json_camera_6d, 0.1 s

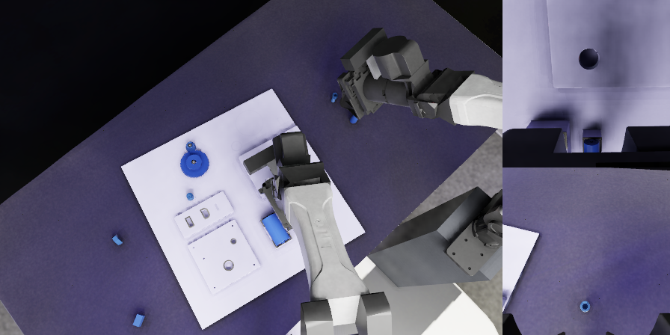R 215 -148 902, -48 -25 84, 71 -67 21, 41. L 91 113 856, -4 22 98, 86 -48 15, 11. Camera 880, 0 -30 -95
{"right": {"position": [0.215, -0.148, 0.902], "rotation": [-0.513, -0.695, -0.504, 0.709, -0.674, 0.206], "gripper": 0.041}, "left": {"position": [0.091, 0.113, 0.856], "rotation": [-0.504, -0.848, 0.165, 0.863, -0.485, 0.145], "gripper": 0.011}}

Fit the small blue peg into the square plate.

{"right": {"position": [0.215, -0.148, 0.902], "rotation": [-0.513, -0.695, -0.504, 0.709, -0.674, 0.206], "gripper": 0.040}, "left": {"position": [0.087, 0.107, 0.857], "rotation": [-0.501, -0.854, 0.139, 0.864, -0.483, 0.143], "gripper": 0.000}}
